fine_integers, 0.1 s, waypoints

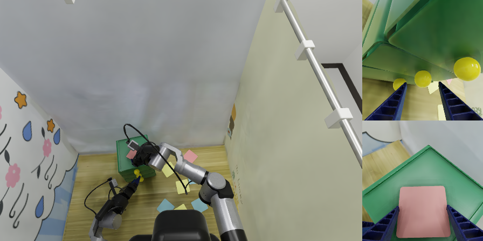R 503 210 239, 35 61 -71, 86 -50 0, 77. L 395 218 119, 84 -33 -44, 14 -64 75, 53. Camera 67 -22 1368, 49 -2 -87, -3 -100 0
50274,20957,23911,-22524,-12942,-9293,7708,39531,21846,11910,21050,6740,10705,5301

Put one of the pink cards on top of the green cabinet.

50274,20957,22911,-22561,-12822,-9204,7192,40518,21415,11110,21184,6662,10737,5196
